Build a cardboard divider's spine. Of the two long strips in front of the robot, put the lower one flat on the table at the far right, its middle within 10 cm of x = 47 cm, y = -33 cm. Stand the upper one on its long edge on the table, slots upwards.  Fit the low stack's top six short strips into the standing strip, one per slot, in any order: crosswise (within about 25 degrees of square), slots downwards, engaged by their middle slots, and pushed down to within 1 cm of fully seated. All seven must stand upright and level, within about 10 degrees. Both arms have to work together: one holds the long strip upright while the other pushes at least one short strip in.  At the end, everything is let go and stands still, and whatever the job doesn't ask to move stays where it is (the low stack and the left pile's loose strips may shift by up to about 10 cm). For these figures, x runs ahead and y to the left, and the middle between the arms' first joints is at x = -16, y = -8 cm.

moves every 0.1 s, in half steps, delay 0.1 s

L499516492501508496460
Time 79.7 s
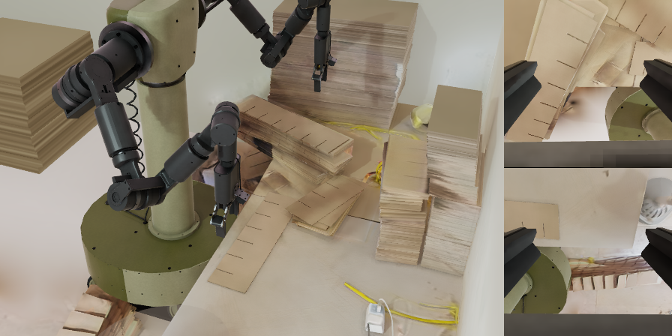C534 R483757556498600502467501406079e436720545 L560752747503600499469500405079e524720778

L503534484503516490460
L501572461507538483465
L501602442508554474485e460546544
L496616436509560471500e454548550
L498620435509562471505
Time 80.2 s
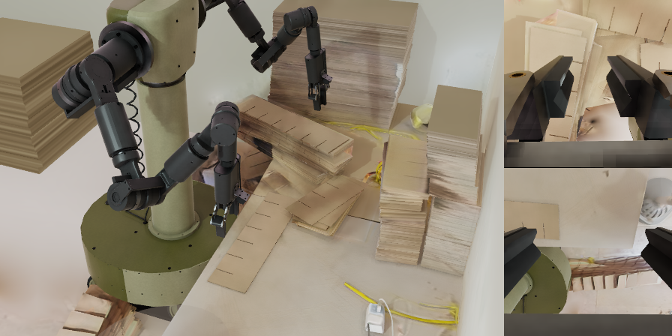C534 R483757556498600502467501406079e436720545 L560768737518598500441510420031e519727783

L496616436509562471500
L494612441509562471500
L482586449509564471500
L470562458508564469500
L465552466508562469500e434532547
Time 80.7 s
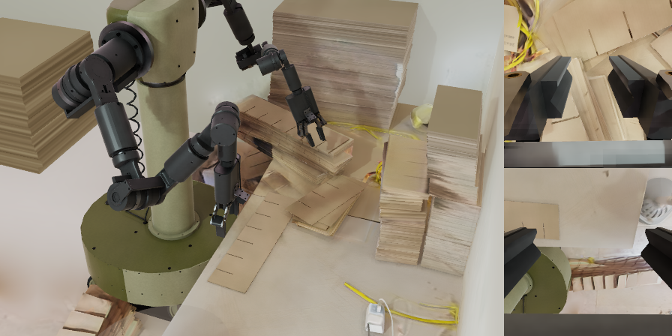C534 R483757556498600502467501406079e436720545 L557796719543589487412538472032e506736796

L462550471509562471500e428532547
L461548469507562472500
L461548467509564471500
L461546467508564469500e459500551
L460546465506564470500e455502546
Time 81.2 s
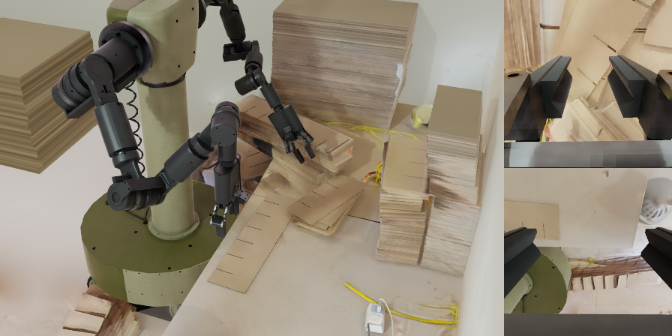C534 R483757556498600502467501406079e436720545 L548807710552579467422559521032e496739808

L463550473506556475500
L469550477507550478500
L482546485505530485500e466512506
L493542492500510494500e449526493
L494528494
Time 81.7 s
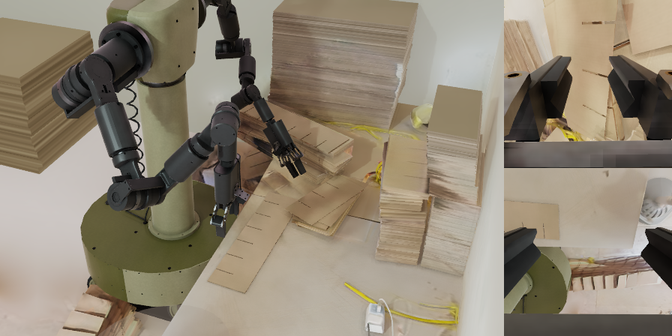C534 R483757556498600502467501406079e436720545 L542819704549572451449570550032e488740814

L497514497
L498506501e478510497
Le478508499
hold
hold
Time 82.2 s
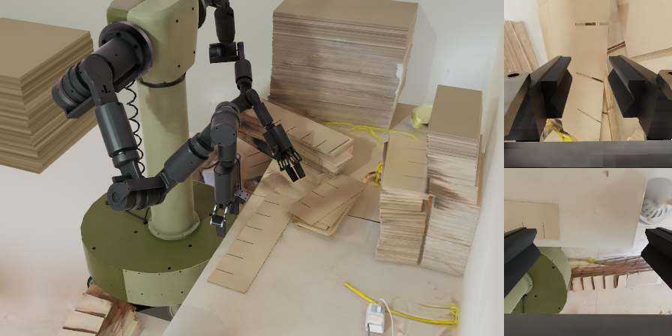C534 R483757556498600502467501406079e436720545 L542822704550571450449570550032e483743812

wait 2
L517502477
L537506455502502499500
L564510424
L585514404e530522394
L583514405e519520391
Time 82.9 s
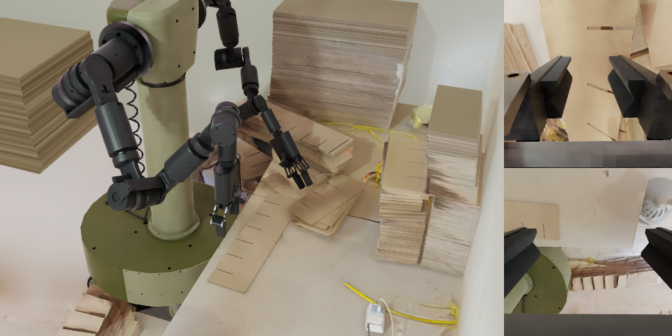C534 R483757556498600502467501406079e436720545 L550825692549572451450569552032e488744802

L570522418
L539526454
L510526486
L489524504e470514494
L481516513501502502500e467514503
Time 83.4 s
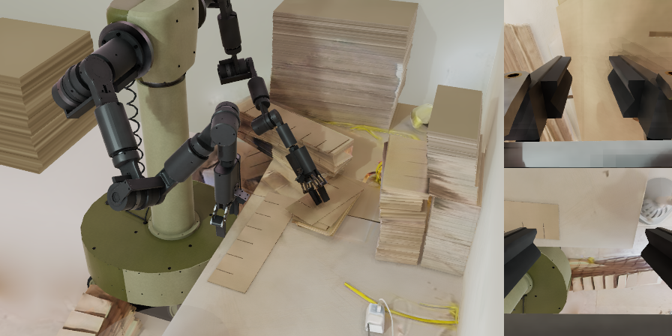C534 R483757556498600502467501406079e436720545 L562831680549572450450570551032e491747784

L476512515
L472512516
L467508520
L463504522
L481484511
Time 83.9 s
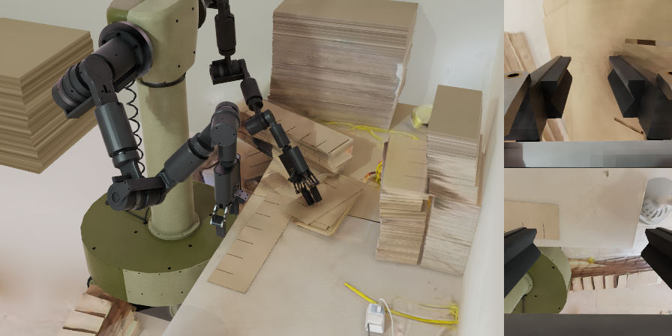C534 R483757556498600502467501406079e436720545 L555833682548571449450570551032e483750788

L500462500499500498500
L493472515496500495500e475504524
L479488531494500494500
L451492566488500489500
L435482591483500483500
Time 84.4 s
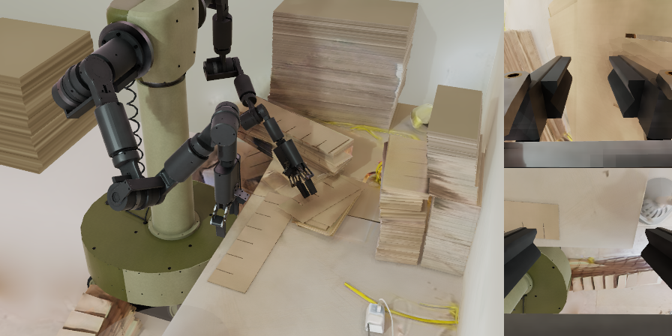C534 R483757556498600502467501406079e436720545 L551827688551567446453574548032e474750794

L432508588487500488500
L442530569490500491500
L465546538496502495500
L478556516
L496534501
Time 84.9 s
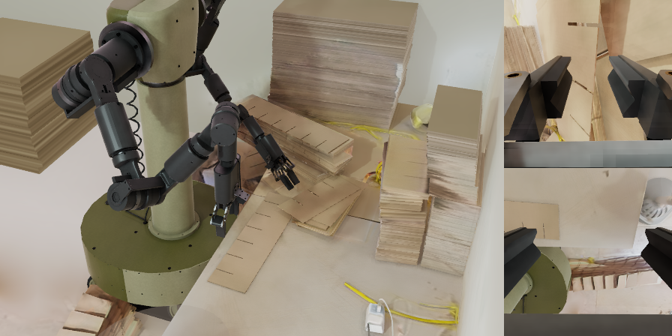C534 R483757556498600502467501406079e436720545 L537833706556558441459582541032e442749799

L505512496497498499500
L508500497e493502481
hold
hold
hold
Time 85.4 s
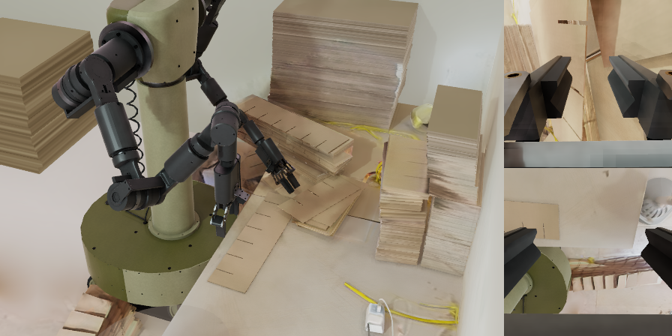C534 R483757556498600502467501406079e436720545 L538836706557557441460582540033e439750791

hold
L504502494500502500500
L512504487500504500500
L524506479500506500500
L534508471500508500500
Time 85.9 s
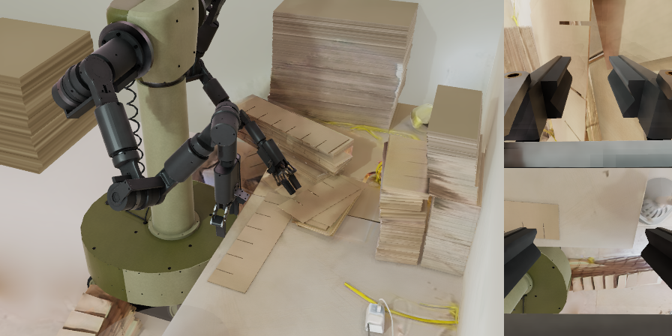C534 R483757556498600502467501406079e436720545 L540836704556557440460582541033e442751791

L532506470500506500500
L526504472
L517504483
L512502492
L506502498
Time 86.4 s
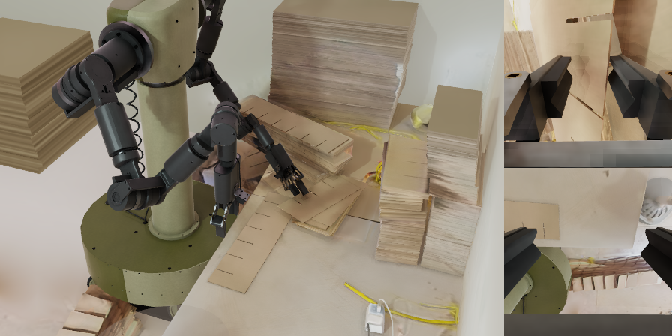C534 R483757556498600502467501406079e436720545 L546838698554557438461582542033e451753789

hold
hold
hold
L499480498502502499467
L497458497502502499467
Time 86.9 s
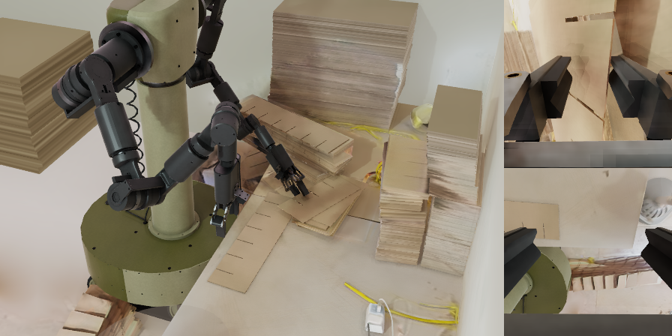C534 R483757556498600502467501406079e436720545 L546838697554557438461582542028e453752790

L501448496502502499477
L508444493500500500492
L511446490500500500494
L512452487500500500495
L508460493
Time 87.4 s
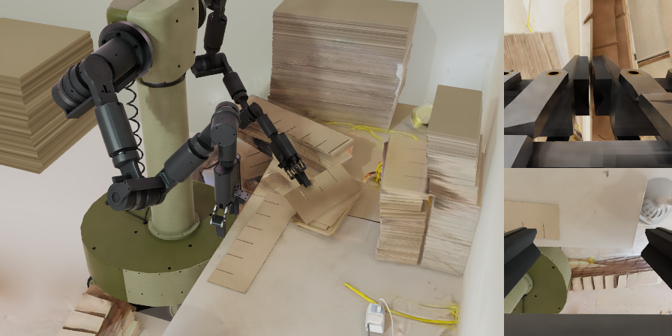C534 R483757556498600502467501406079e436720545 L549823694554556437462583542002e464750803

L502466499
L499484503
hold
hold
hold
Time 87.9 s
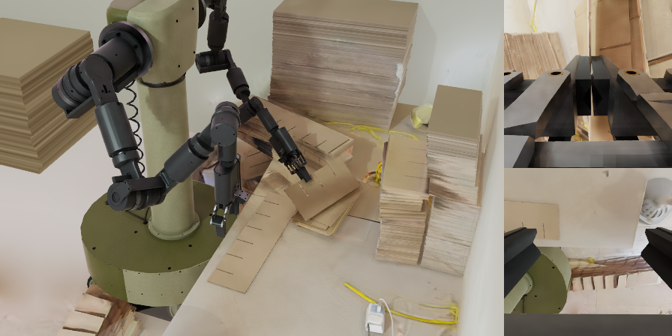C534 R483757556498600502467501406079e435721545 L549818694553557437462582542001e470748807

R507500514507498495460 L497482492
R513500529515494488460 L494466483
R526498561532490476460 L490430461498508494499
R537496587548486468479e453538498 L487402445495516491499
R541496598555486463500e442546504 L498400439488536483499
R541496598555486463505 L508412444484552474499
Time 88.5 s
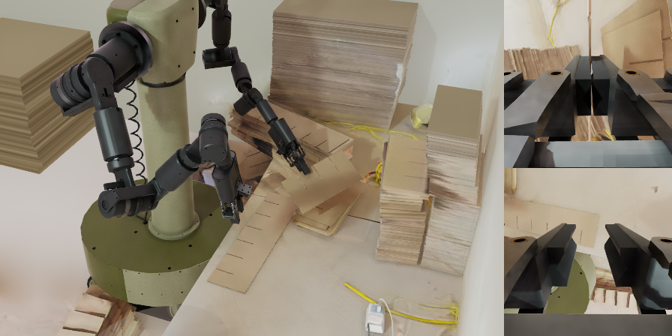C534 R489756570516594529478532408026e430727548 L546802684549552430471586543001e478745809

R542496600557484463500 L512414445480560469499
R543494602556484461500 L509412442479562469499
R542492600556486461500 L487414452477560470499
R542492600557486463500 L464414460474558469499
R543492602557486465500 L428418481470558470499
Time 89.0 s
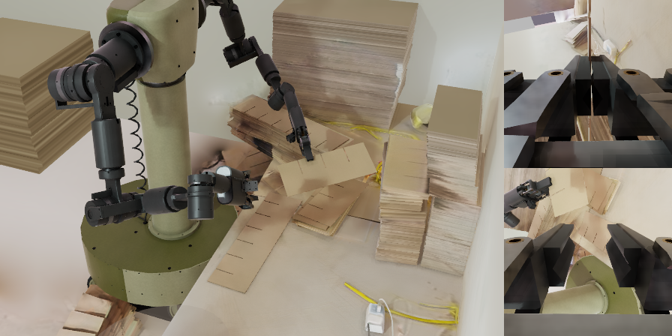C534 R501755596536557573512575435028e419741561 L545778670515526405518594528001e496737811

R541492602556486465500 L399420498467556473499
R541488598554486466500 L391430503470554475499
R544482595549486465500 L389434499472554474499
R534480573532492478500 L419446488481536481499
R521480552516496492500 L448458480488518491499
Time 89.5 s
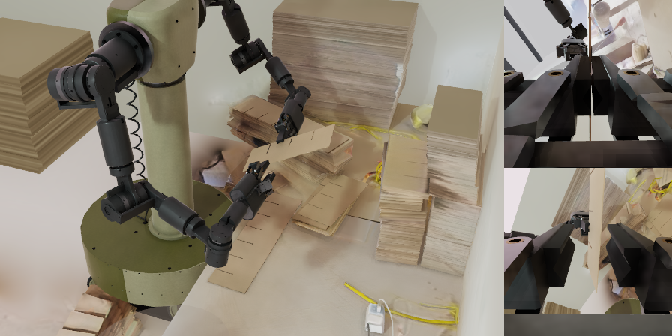C534 R511753621535506593544587478028e423746578 L520760669470502405545588488001e502736803

R508490529506498498500 L473480484495506498499
R503498514 L488494491
R501500504 L497500497e505496502
hold
hold
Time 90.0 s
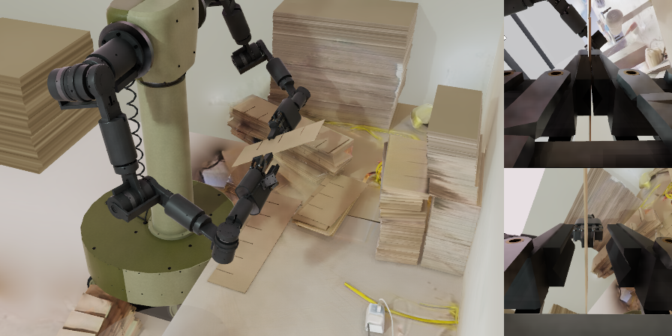C534 R514751626534501594547587482028e426745582 L513756666465499406546587482001e504736801

hold
hold
R509498514498498501500
R519494529496494501500
R525492546
R525494559497498499500
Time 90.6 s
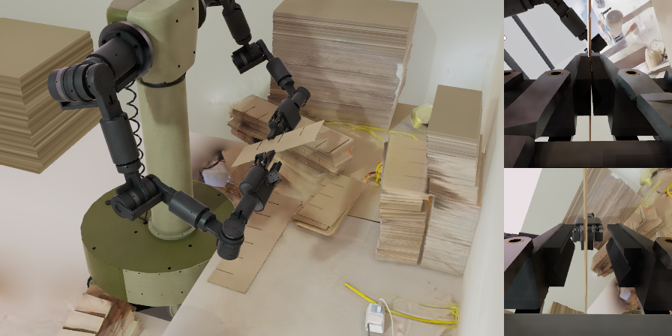C534 R516750630532502595547586482028e428744583 L513756666465499406546587482001e504736801

R514498546
R506502528
R502502512
hold
hold
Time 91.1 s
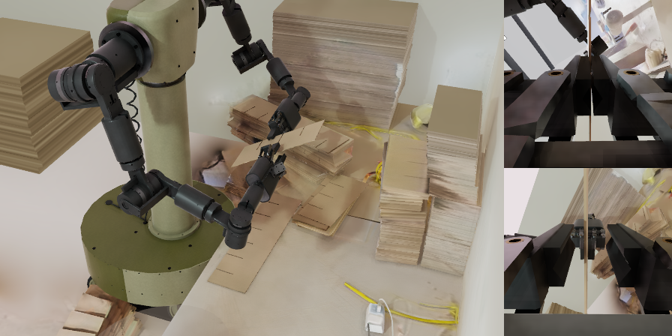C534 R519750638532503595547586482028e430744588 L513756666465499406546587482001e504736801

hold
R500502500500500500472
R498502501500500500472
R498502501500500500482
hold
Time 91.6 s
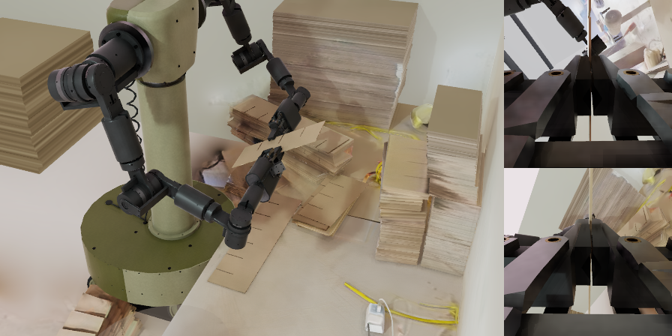C534 R519750638532503595547586482001e430744588 L514757666465500406546587483001e504736801

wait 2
L503498503501500502534
L505500509501498502534
R501500496 L511504532501498502529
R499498492 L518508555503498501509
R491498474497502503499 L508552559515482512500
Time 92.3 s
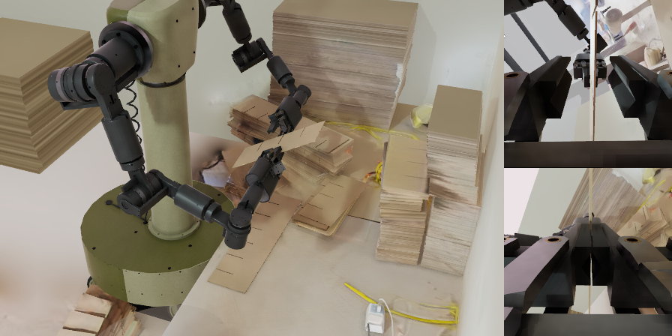C534 R519750639532503595547586482001e429744587 L516756670466500406546587483033e502735805

R484500455492504507499 L495592553525468523500
R471508417474508518499 L478622552532460531500
R457514390459512527499 L474630552535454532500
R453514374451516528499 L469628556535448532500
R454510370449516529499 L468622560535446532500
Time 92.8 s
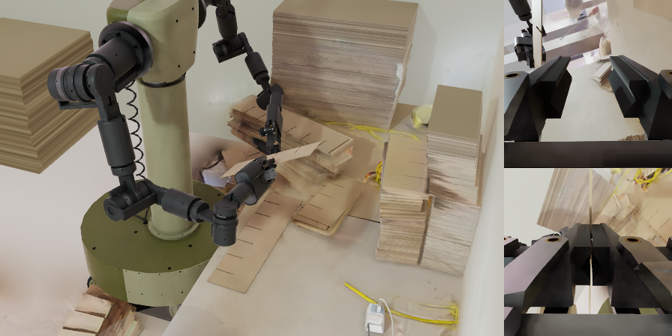C534 R512751619536528589531586460001e424744576 L514782684497519402525595518033e481737822

R451512369449516531499 L470618564532444531500
R449512369449516531499 L469614562532442529500
R449514369449516531499 L468608566529440528500
R449512369449516531499 L470598572528438526500
R447510370449516531499 L470592570525444523500
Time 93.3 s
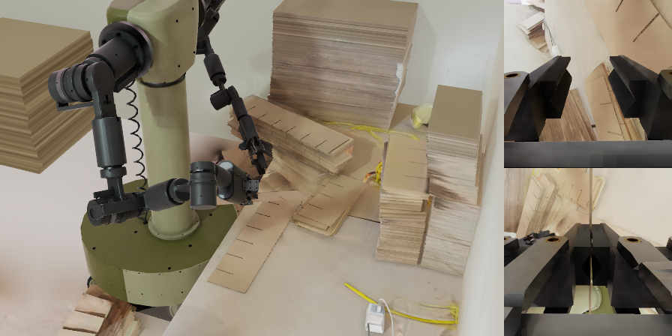C534 R498754585532574560499563423001e422736553 L508812700536550421481586546033e442739822

R447510370450516533499 L470588566522450520500
R449508368450516533499 L486570537514470510500
R449508368450518533499 L499550509505488502500
R453512379454516531499 L504526501
R456514388459514527499 L504510499
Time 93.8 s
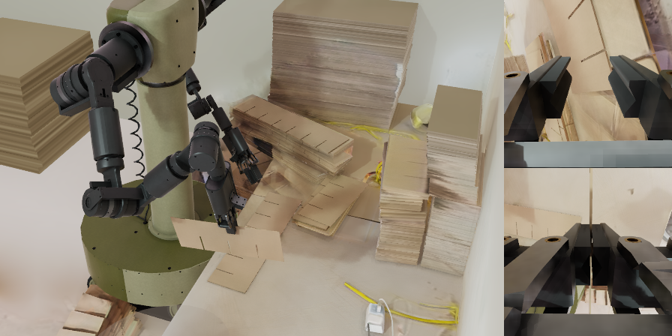C534 R484758552511598516473519406001e425722538 L503831711550564442458577548033e415738803

R471522430474508518499e486470471 L500504500
R485532469488504508499e479488482
R492524490
R497512499
hold
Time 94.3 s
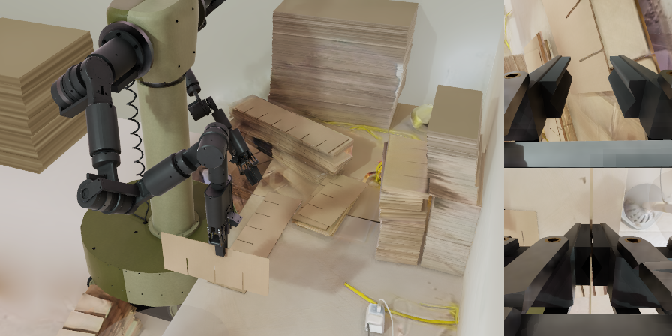C534 R479763539500600500467500406001e423716533 L503831711550564442458577548033e415738801

hold
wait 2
L516504486500504500500
L534506471499508503500
L566508447498516501500
L590510430500522500500
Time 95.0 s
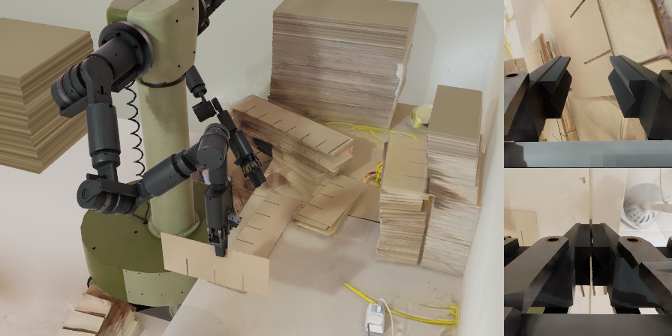C534 R479763539500600500466500406001e422716533 L508832707547564439459577550033e426742804

L602508423501524497500
L603508425501524497500
L589514434499518498500
L576518445499514498500
L541518466499508498500
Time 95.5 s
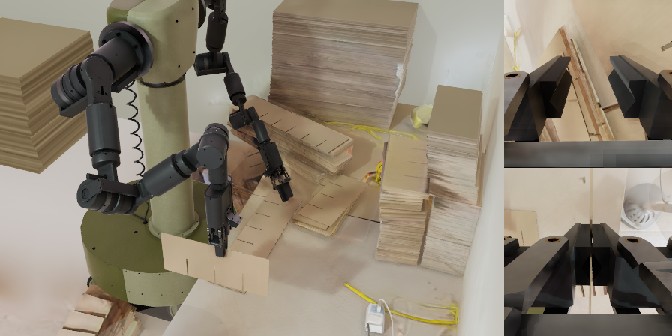C534 R479763539500600500466500406001e422716533 L532836688535564432470577557033e467750803

L517516488
L490518501
L474518509501500504500
L468514511501496504500e467504503
L467510510500494500500
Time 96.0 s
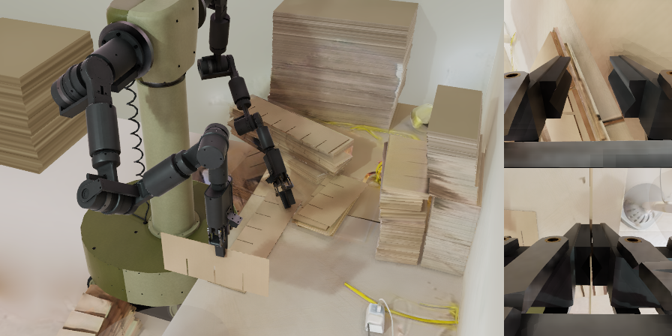C534 R479763539500600500466500406001e422716533 L532840686534564431471577557033e469750798

L450506514500486500500
L435504519501480502500
L428506525501480502500
L429504527500480500500
L428504525501478502500
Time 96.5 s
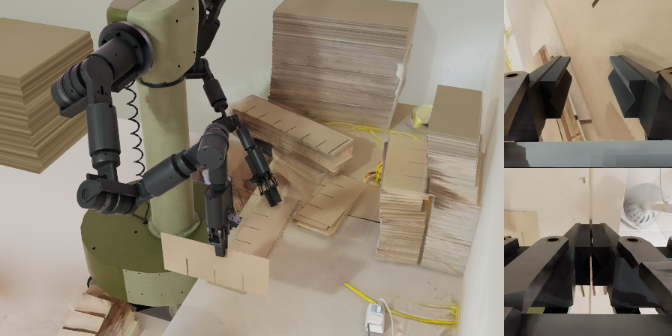C534 R479763539500600500466500406001e422716533 L519841691544564436464577553033e442751793

L425502522499478503500
L455484510499488503500
L485466499
L481474513492496501500
L460492531484490503500
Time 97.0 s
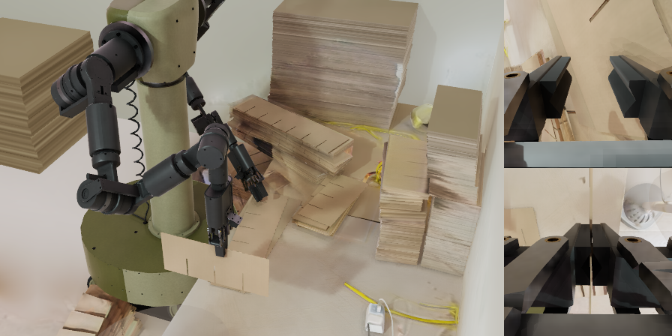C534 R479763539500600500466500406001e422716533 L508837695550563441457577547033e418743785

L425498563472482510500
L402488582460476512500
L398500589462476513500
L410510581466480512500
L449536552479488505500
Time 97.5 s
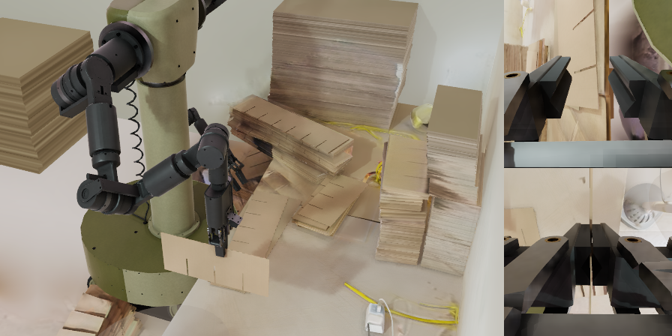C534 R479763539500600500466500406001e422716533 L486837712556550434444582515033e405734786

L483556525492496501500
L505540507e542530504
L505520502e525516510
L503508501
hold
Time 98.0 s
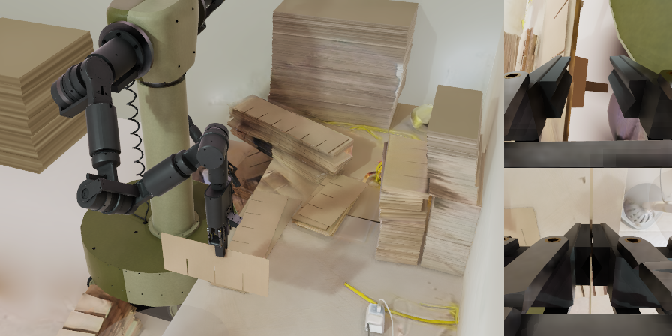C534 R479763539500600500466500406001e422716533 L482846718557547433443582508033e410738787

hold
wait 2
L495464498
L492430496
L487418500
L494418500
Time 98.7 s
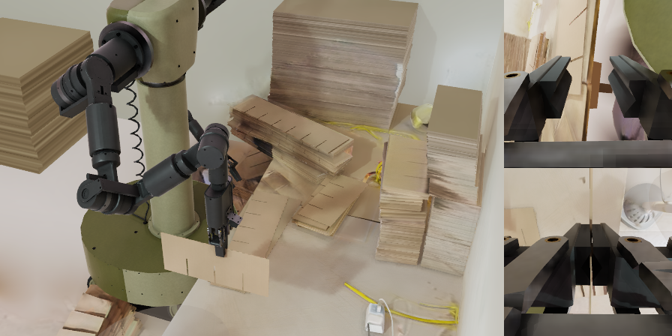C534 R479763539500600500466500406001e422716533 L483836717558546433443582507033e405733789

L494454502
L494490502e495492517
Le504500511
hold
hold
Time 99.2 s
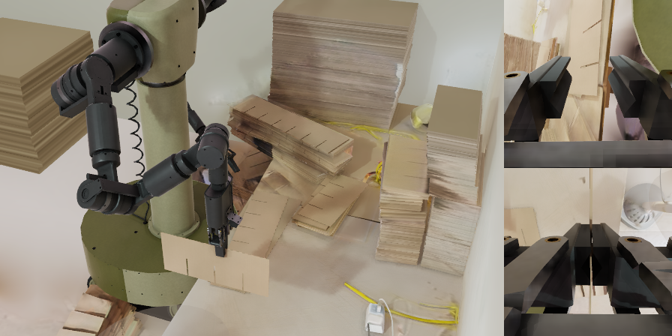C534 R479763539500600500466500406001e422716533 L481828718557547433443582508033e399727794

hold
L529504481506506498500
L561506461513512493500
L596508441520520491500
L614516428526526491500
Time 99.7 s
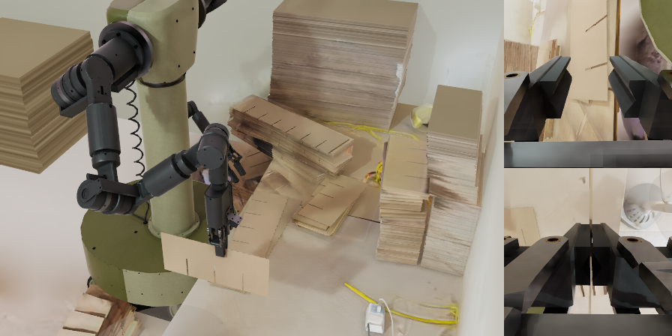C534 R479763539500600500466500406001e422716533 L489830712554550432445582517033e405732795

L624518424529528487500
L621520423529528487500
L615522429528526488500
L607524437526524489500
L565524462514514493500
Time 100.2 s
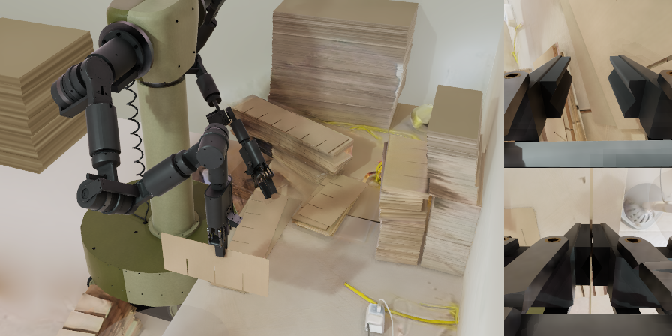C534 R479763539500600500466500406001e422716533 L519835692543562435461578549033e439749799

L529524487503504497500
L493526505
L477516508
L473510507501496502500
L464512506501492502500
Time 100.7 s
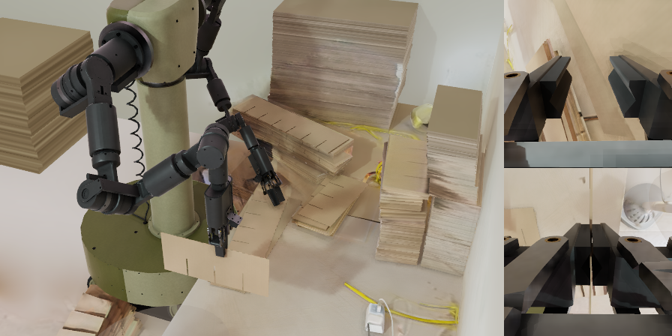C534 R479763539500600500466500406001e422716533 L523840690542564436464577553033e446751795

L458508508500488500500
L453504512500486500500
L450502514501486502500
L449502512501486502500
L470484504498492501500
